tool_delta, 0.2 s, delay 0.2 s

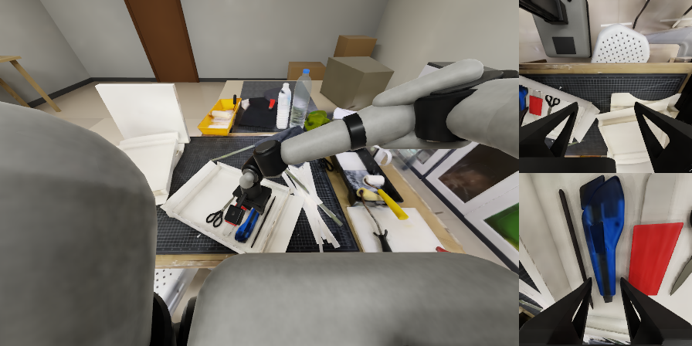R -12 464 287, 12 99 -6, -87 13 47, 44. L -347 333 160, 0 100 1, -100 0 -1, 89. Base. Camera 488, 0 71 70, 100 0 0

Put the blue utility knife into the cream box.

R502498496501501500504 L500500500500500500500 B500500500
